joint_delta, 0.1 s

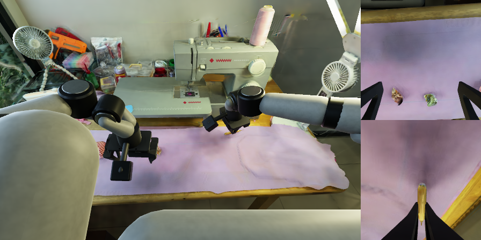R joints -50 38 -68 -102 -36 41 -79, 502 -140 37, 6 -19 -98, 96 28 0, 7. L joints -15 79 -21 -140 -31 -48 -83, 344 190 94, -1 3 -100, 1 100 3, 89. Torso joints 560. Base. Camera 65 60 545, 70 0 -72, 0 -100 0

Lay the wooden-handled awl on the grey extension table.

R486507500488505502490493 B500500500
